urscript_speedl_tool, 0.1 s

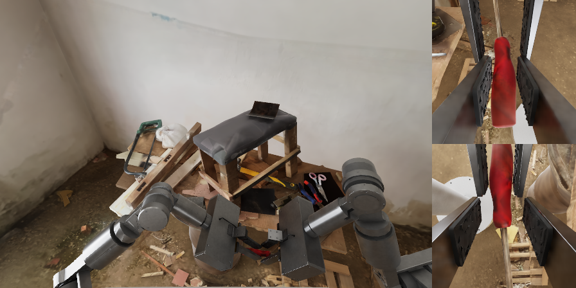R 143 601 246, -41 91 7, 19 0 98, 36. L 113 600 251, 77 61 -16, -20 0 -98, 21. Base. Head 0 40. Camera 732, 0 64 77, 100 0 0

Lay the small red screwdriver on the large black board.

speedl(in_tool([0.000, 0.000, 0.000, 0.00, 0.00, 0.00]), a=5) # right
rq_move(255) # right
speedl(in_tool([-0.007, 0.000, 0.001, 0.00, 0.00, 0.00]), a=5) # left
rq_move(255) # left
set_base([0.000, 0.000, 0.00])
set_head([0.00, 0.00])
